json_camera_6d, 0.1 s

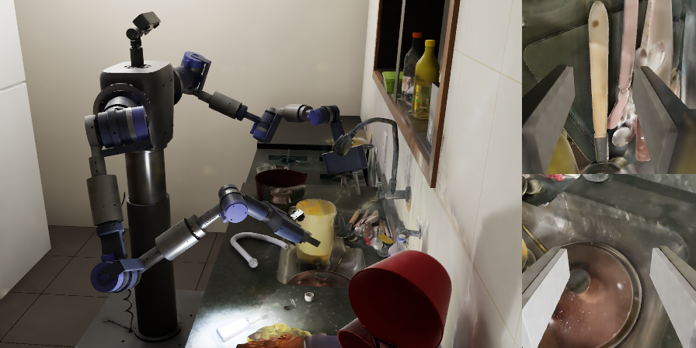R 150 192 1571, 76 44 48, 36 32 -88, 46. L 347 69 2000, 26 96 6, 87 -20 -45, 32. Camera 842, 0 -94 -34
{"right": {"position": [0.150, 0.192, 1.571], "rotation": [0.540, -0.837, -0.087, 0.359, 0.323, -0.875], "gripper": 0.046}, "left": {"position": [0.347, 0.069, 2.000], "rotation": [0.420, -0.171, 0.891, 0.871, -0.200, -0.449], "gripper": 0.032}}

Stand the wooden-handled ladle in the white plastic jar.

{"right": {"position": [0.149, 0.189, 1.572], "rotation": [0.541, -0.837, -0.087, 0.359, 0.322, -0.876], "gripper": 0.045}, "left": {"position": [0.348, 0.071, 2.001], "rotation": [0.428, -0.168, 0.888, 0.867, -0.202, -0.456], "gripper": 0.032}}
